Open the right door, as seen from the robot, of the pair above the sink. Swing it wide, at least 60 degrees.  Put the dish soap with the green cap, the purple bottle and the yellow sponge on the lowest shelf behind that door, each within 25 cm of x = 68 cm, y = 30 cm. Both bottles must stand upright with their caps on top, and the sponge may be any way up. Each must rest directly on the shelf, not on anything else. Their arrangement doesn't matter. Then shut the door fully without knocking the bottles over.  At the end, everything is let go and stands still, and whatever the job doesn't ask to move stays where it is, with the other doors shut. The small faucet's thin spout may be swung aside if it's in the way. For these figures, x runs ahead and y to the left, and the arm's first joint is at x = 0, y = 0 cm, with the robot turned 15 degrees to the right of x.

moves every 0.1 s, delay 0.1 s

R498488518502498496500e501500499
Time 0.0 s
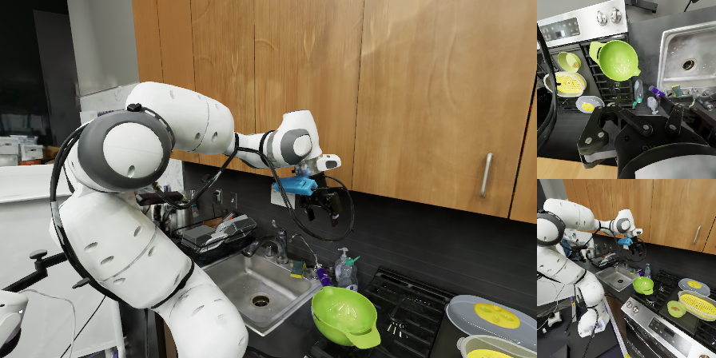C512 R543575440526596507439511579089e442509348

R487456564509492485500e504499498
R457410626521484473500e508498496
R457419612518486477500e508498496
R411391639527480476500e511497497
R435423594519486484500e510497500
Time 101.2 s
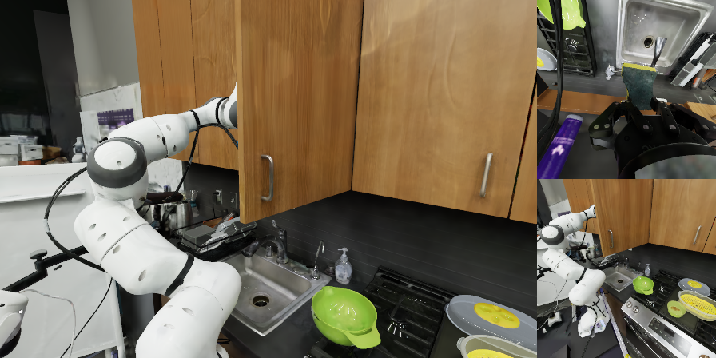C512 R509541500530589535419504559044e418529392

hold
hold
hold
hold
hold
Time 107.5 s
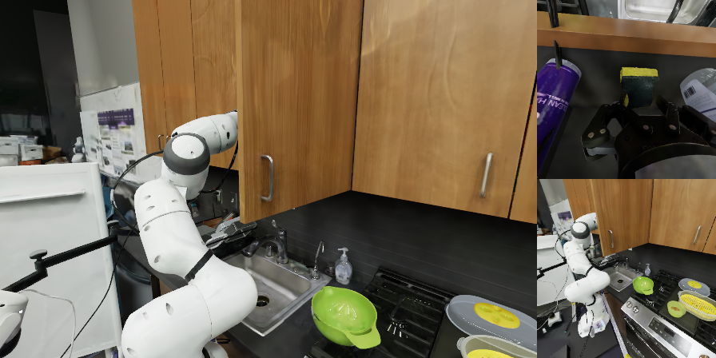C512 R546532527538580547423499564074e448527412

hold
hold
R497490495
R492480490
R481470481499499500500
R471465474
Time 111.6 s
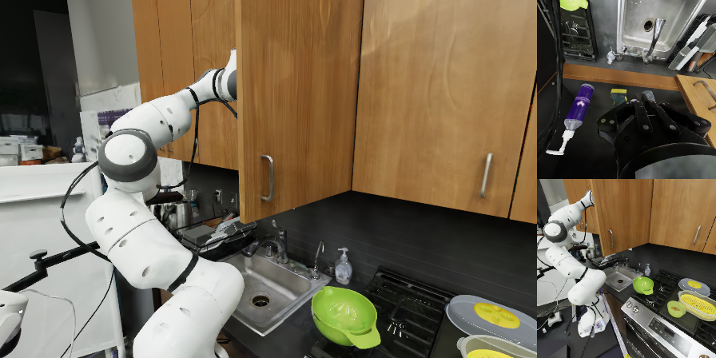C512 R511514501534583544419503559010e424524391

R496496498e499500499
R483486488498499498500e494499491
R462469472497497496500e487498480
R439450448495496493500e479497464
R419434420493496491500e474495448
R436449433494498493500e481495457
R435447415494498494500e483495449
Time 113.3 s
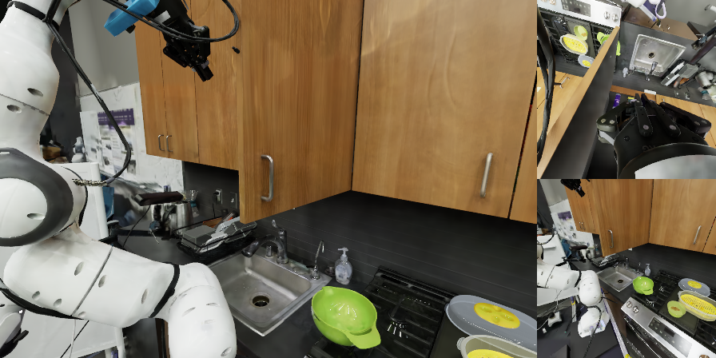C512 R466471404542580543418513555010e416525342

R511505430499503508500e521497466
R511506466497504505500e515495485
R510505489495505503500
R510504501495506502500
R509504502495507502500
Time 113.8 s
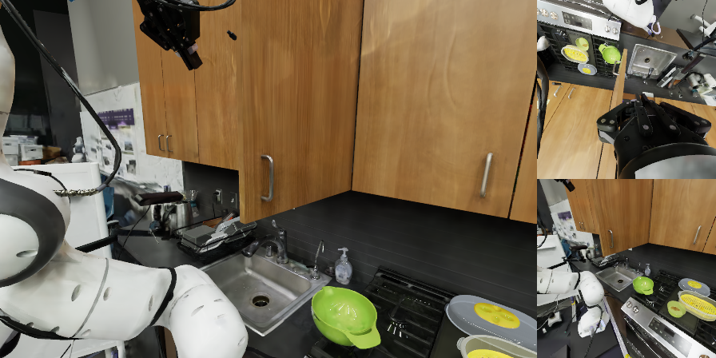C512 R466471381536580548416506553010e421526328

R510504502495507502500
R510504501495507502500
R509502502496506502500
R507500503497504502500
R505499501
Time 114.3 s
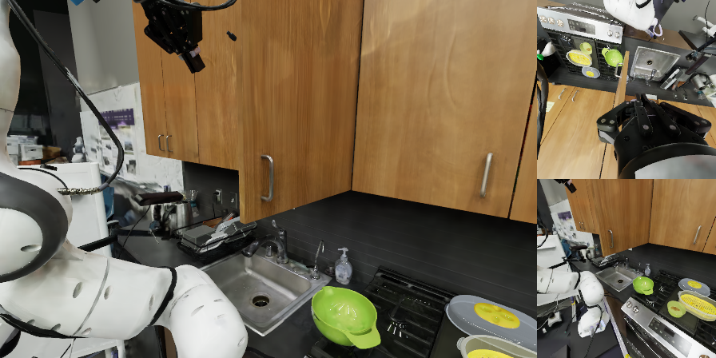C512 R469473381537583542418507557010e421525329

R502497500
R499497498
R497498498
R497499498
hold
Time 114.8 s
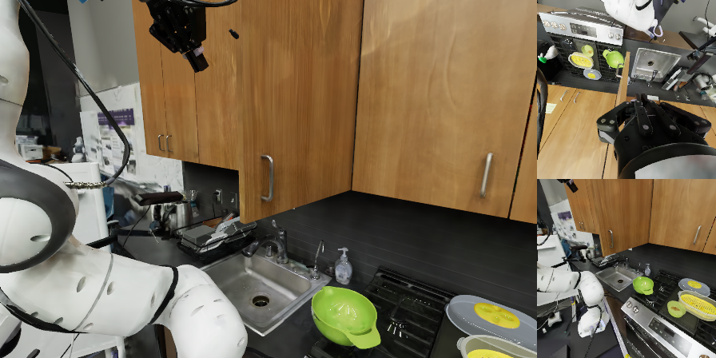C512 R469472381537583541419507558010e423523330

hold
hold
R501502500
R501502500
R501502500
R501502500
R501502500
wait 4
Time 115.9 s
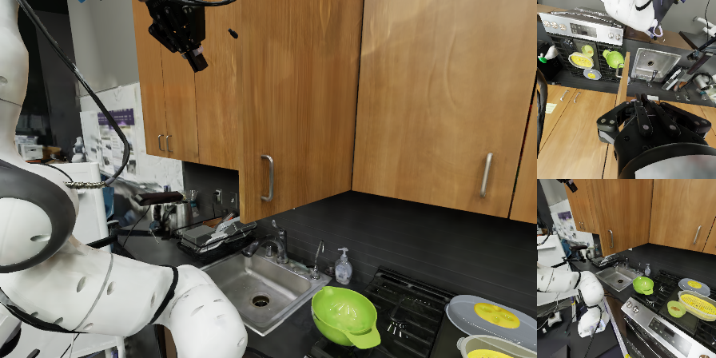C512 R469472381537583541419507558010e423524330

hold
hold
hold
hold
hold
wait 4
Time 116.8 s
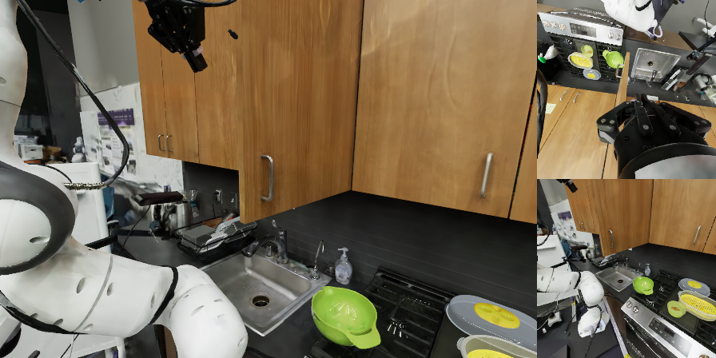C512 R469472381537583542419507558010e423524330

hold
hold
hold
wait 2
R512502495503496500500
R525504489506493500500
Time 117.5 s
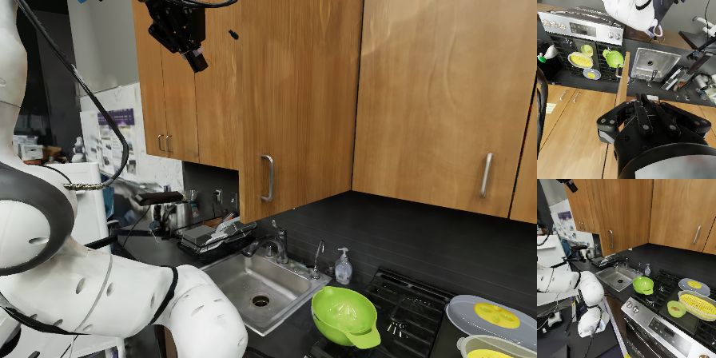C512 R470472381537583542419507558010e423524328

R538507488508489500500
R543511490509485501500
R544513494510484501500
R529511499507487501500
R526511507506486500500
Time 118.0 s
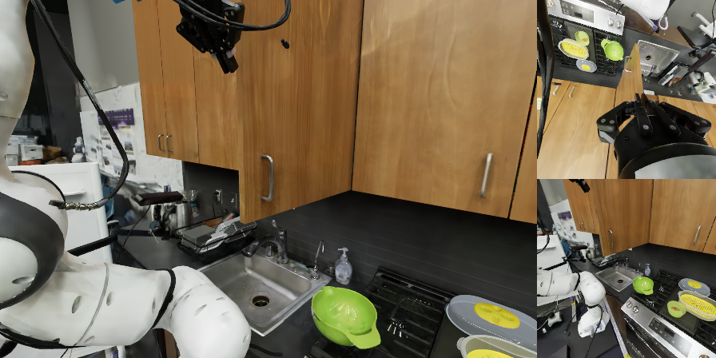C512 R488474377530578555412501547010e425527321

R525509513506485499500
R530508517506483498500
R523506515505486499500
R523506519505485499500
R523504523505484499500
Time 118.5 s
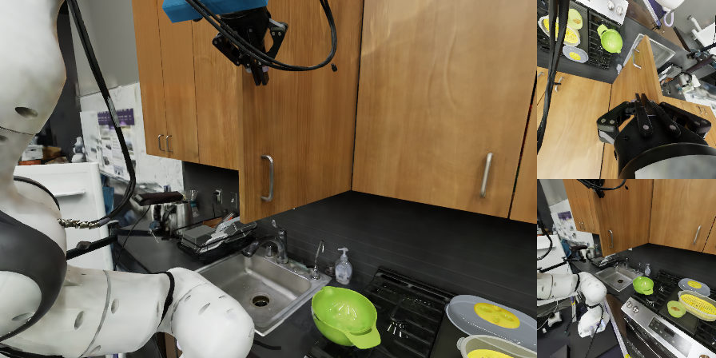C512 R500479381522575563405500532010e430529314

R511501526504487499500
R499499528503491500500
R489495530502494500500
R484493530501496499500
R483494537501496499500
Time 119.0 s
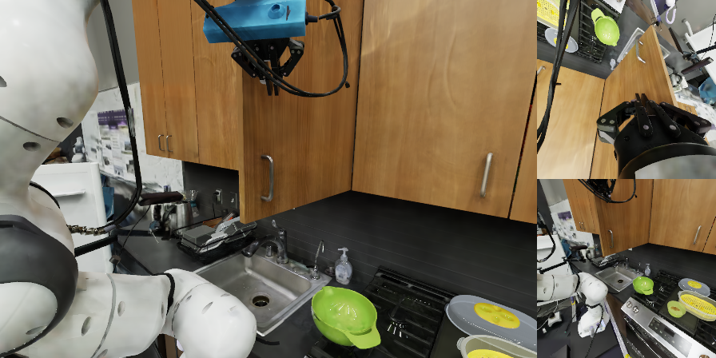C512 R503482390514573567402500521010e433528312

R484495544500496500500
R488495536500497501500
R490497541500497501500
R493496544500497502500
R494495544500497502500
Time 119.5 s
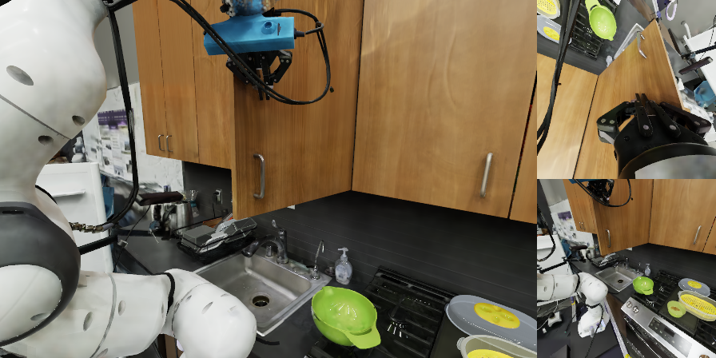C512 R499483402512573567401502516010e432527314

R495496549500496503500
R496495552500496503500
R496495550500496503500
R497495552500495502500
R498495553500495502500
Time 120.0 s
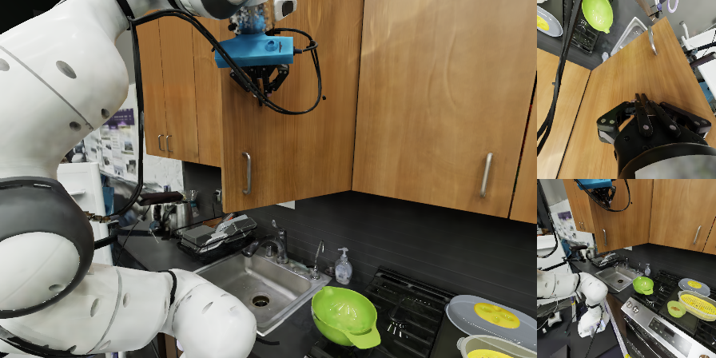C512 R498486418509574566401502511010e434524317

R498494549500495502500
R500494551500495503500
R502494552501495503500
R503493549501495502500
R505493551501495502500
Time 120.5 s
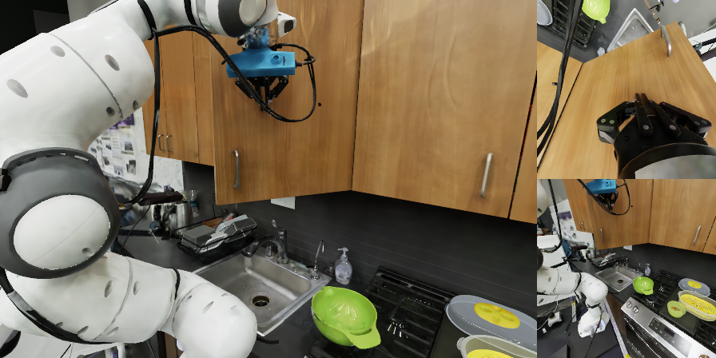C512 R498488434506575566400502507010e438519322

R507493553501495502500
R507492549501495502500
R510492551502495501500
R512491553502495501500
R512489549502495501500
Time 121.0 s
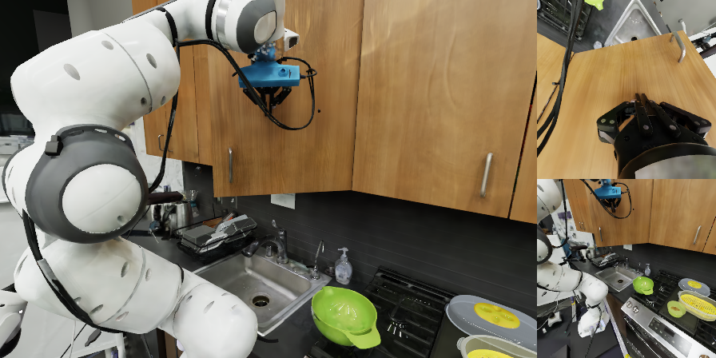C512 R501490449503575567400501503010e442514328

R514489551502495501500
R516488552503495501500
R516488549503496501500
R519488551504496502500
R521488553504497502500
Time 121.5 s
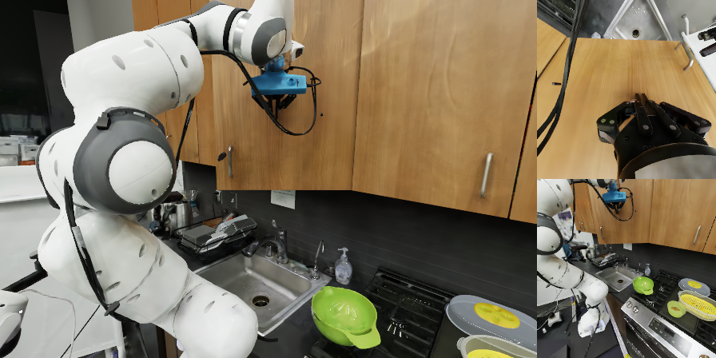C512 R506492464501574568400501501010e448510336

R520488550505497501500
R522488552505498501500
R524489554506498501500
R519488544505498501500
R521488543505499501500
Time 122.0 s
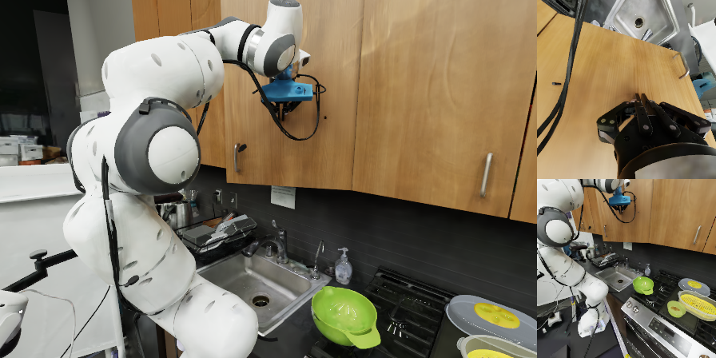C512 R512493479501570571400501501010e453507343

R521487542506499501500
R520486541506500501500
R520486540506500501500
R520486538506500502500
R519486535506500502500
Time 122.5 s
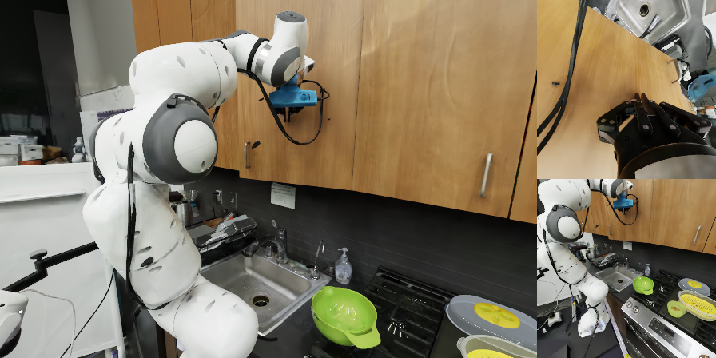C512 R517494490503567574400502503010e457505350

R515486528505500502500
R513486525504500502500
R510486522504499502500
R508486518503499502500
R508486517503499502500
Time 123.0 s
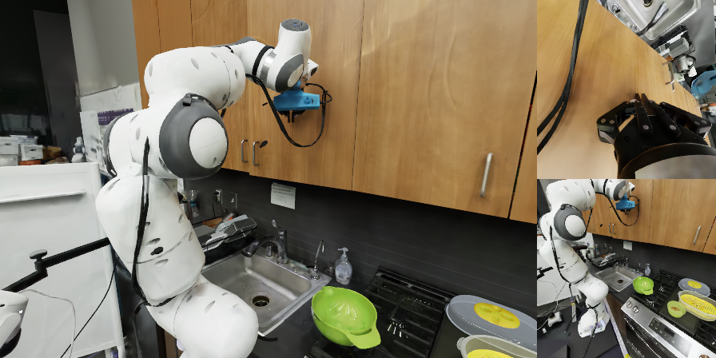C512 R521494496505564576400502504010e460505354

R509486517503499502500
R509486517503499502500
R509487518504499502500
R510487519504500502500
R509488519503499502500
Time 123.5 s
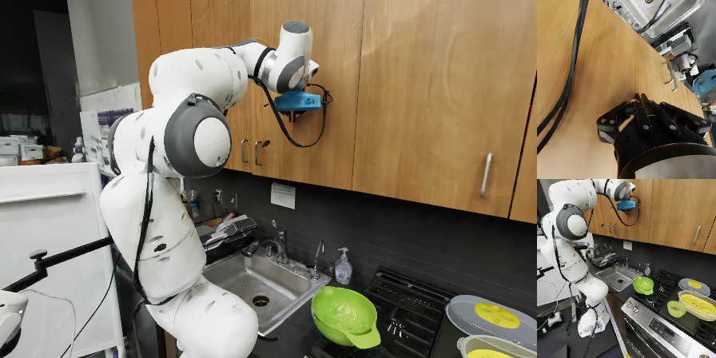C512 R522493498505563577400502505010e461505355

R508488517503499502500
R507488515503499503500
R507487513502499503500
R506487512502499502500
R506487511502499502500
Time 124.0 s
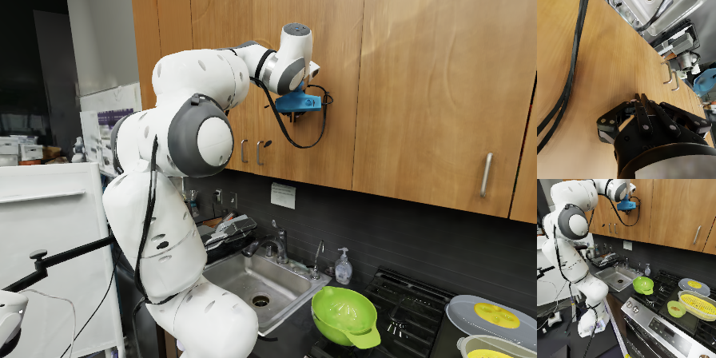C512 R523493499505563578400502505010e461504356

R505487510
R505488507
R505488505
R506489504
R497489493
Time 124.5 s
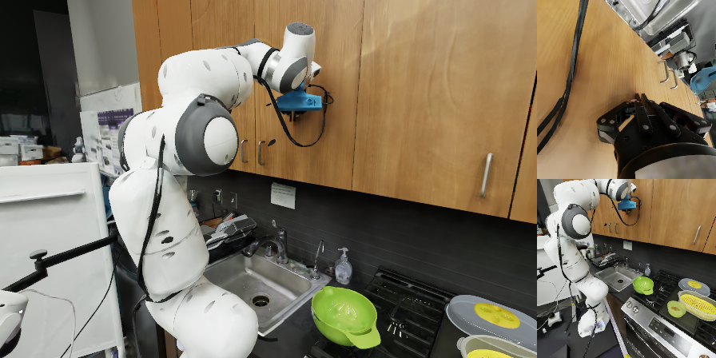C512 R522493501502563577400499503010e463504358

R487488483
R477488472502501499540
R467488462502501499540
R459491452501501499540
R464496455500502500540
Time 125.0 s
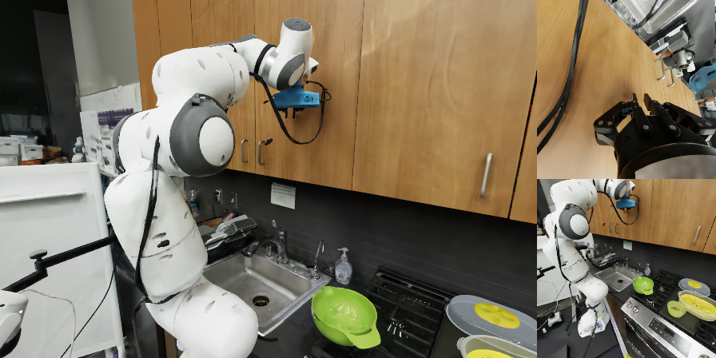C512 R519489498502562579400500503030e461505356

R465500455500502500540
R469503458500502500540
R472505461500502500527
R474505464500502500514
R477504467
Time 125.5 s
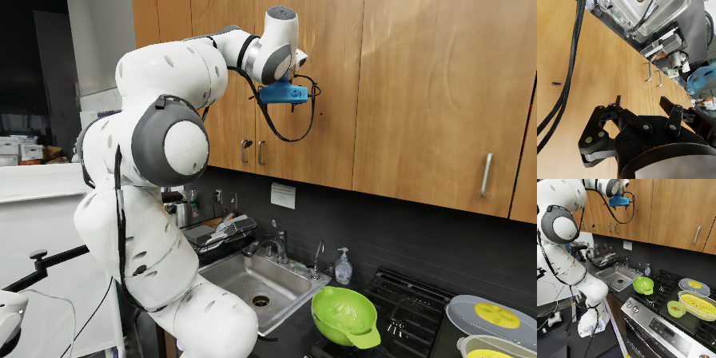C512 R508487487502561579400500503088e453507345

R482504472
R484504475
R486505477
R487505478
R487504477
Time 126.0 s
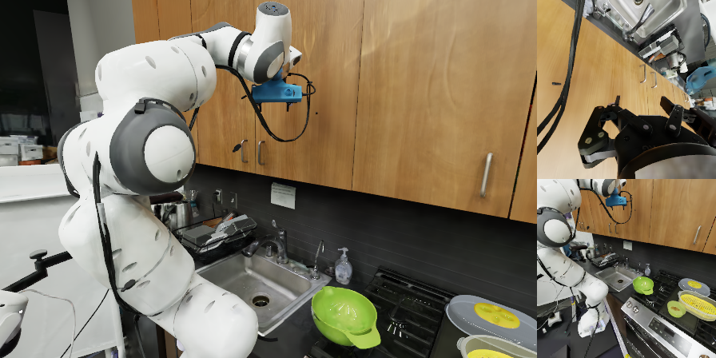C512 R505487483502561579400500503088e450508341

R486504477
R486503476
R487503478
R490504480
R492504483
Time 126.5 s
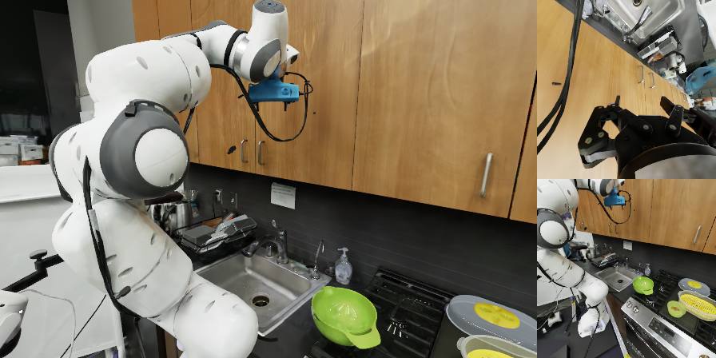C512 R503487481502561579400500503088e449509339

R493505484
R493505485
R493504485
R494503485
R495502488
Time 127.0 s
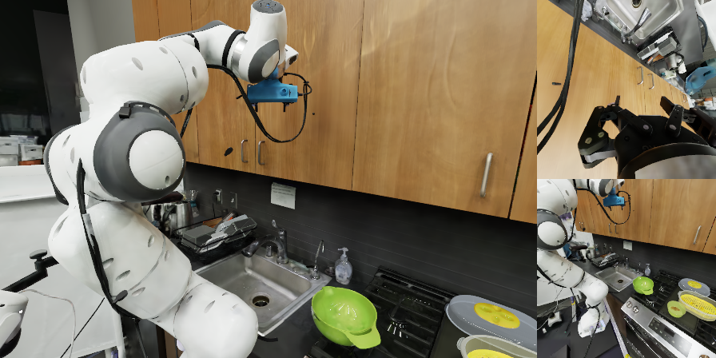C512 R502488479503561579400500504088e447510338

R497501492
R499500497
hold
R502500504
R503499504
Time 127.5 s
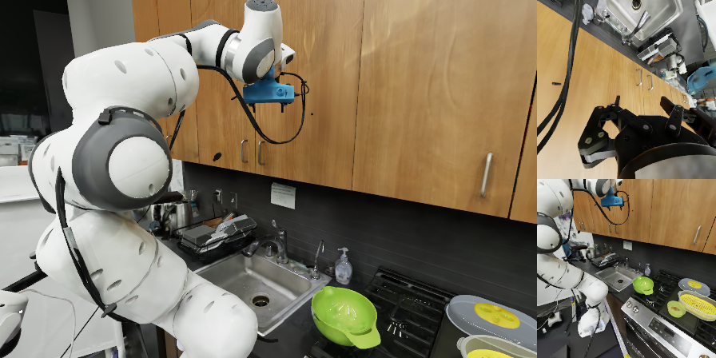C512 R500488475504561579400500505088e445511335

R502499504
R502498504
R502498504
R502498504
R502497504
R501496503
R501496502
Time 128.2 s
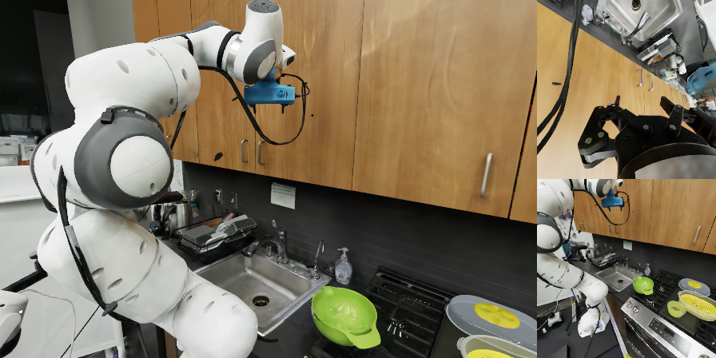C512 R501489476504562579400500505088e445511335

R500496502
R500498501
hold
hold
hold
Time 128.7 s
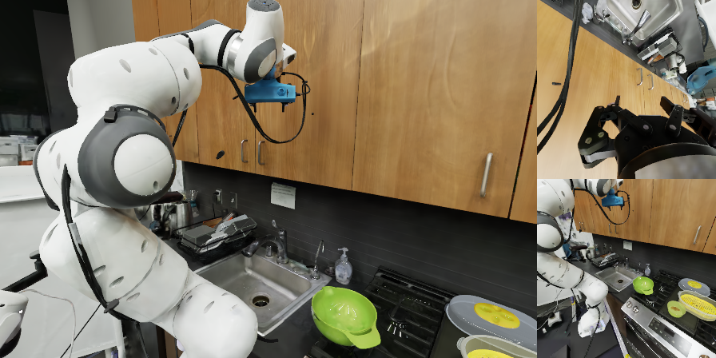C512 R501488477504561579400500505088e445510336

hold
hold
hold
hold
hold
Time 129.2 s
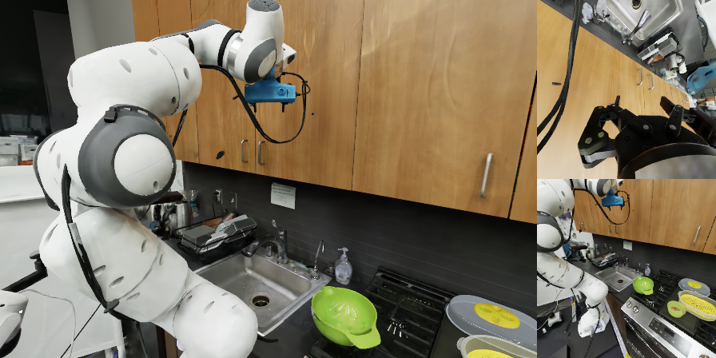C512 R501488477504561579400500505088e445510336

hold
hold
hold
hold
hold
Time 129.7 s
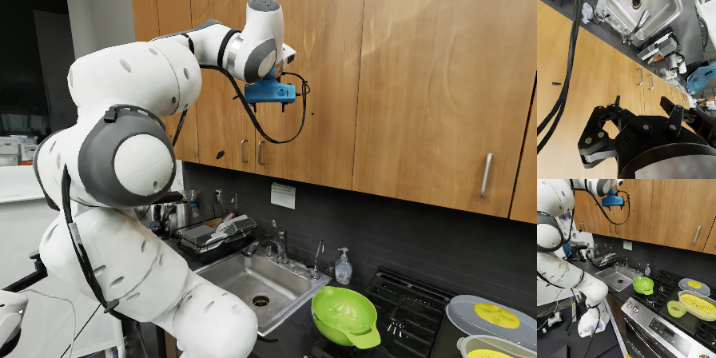C512 R501488477504561579400500505088e445510336

done
